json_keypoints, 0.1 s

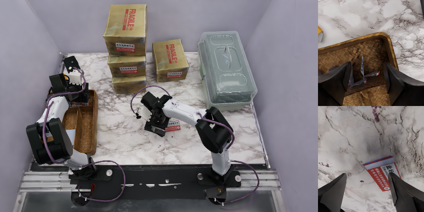R 224 -27 34, -2 16 -99, 97 -23 -6, 70. L 373 394 94, 71 -10 -70, -13 -99 1, 54. Camera -133 -19 982, 46 1 -89, 4 -100 1
{"right": {"points": [227.0, -46.1, 152.2, 180.4, -17.3, 36.4, 267.7, -37.6, 31.0]}, "left": {"points": [288.0, 405.8, 178.5, 367.9, 357.4, 94.6, 377.4, 430.9, 94.0]}}

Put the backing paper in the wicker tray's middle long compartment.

{"right": {"points": [208.8, -51.1, 169.8, 164.1, -15.5, 55.1, 247.0, -48.9, 47.5]}, "left": {"points": [288.2, 405.9, 178.6, 368.1, 357.4, 94.7, 377.6, 431.0, 94.0]}}
